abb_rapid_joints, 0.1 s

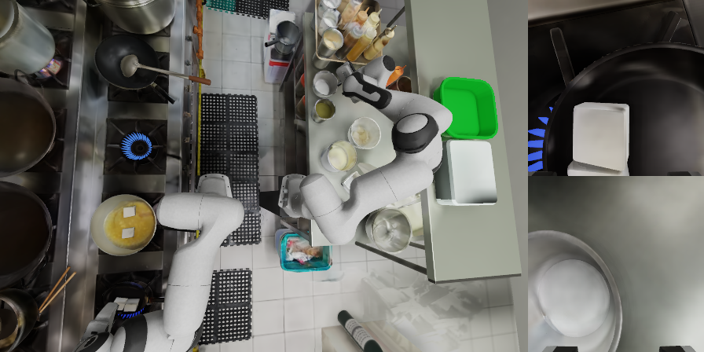R joints -61 -54 -140 -99 -34 145 87, 619 -473 137, 17 14 -98, -75 -62 -21, 40. L joints -6 70 -43 -85 43 126 92, -481 645 46, 23 1 -97, 93 -29 22, 57. Camera 54 105 1045, 9 -15 -98, -1 -99 15
T_ROB_R: MoveAbsJ [-61.3,-54.3,-140.4,-99.1,-34.4,144.6,87.3], vmax, fine, tool0;
T_ROB_R: g_MoveTo 40.4;
T_ROB_L: MoveAbsJ [-5.6,70.3,-42.6,-84.7,42.7,125.9,91.7], vmax, fine, tool0;
T_ROB_L: g_MoveTo 57.1;

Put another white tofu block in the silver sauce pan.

T_ROB_R: g_MoveTo 40.0;
T_ROB_L: MoveAbsJ [-6.0,71.0,-42.7,-82.6,42.6,124.4,93.9], vmax, fine, tool0;
T_ROB_L: g_MoveTo 57.7;
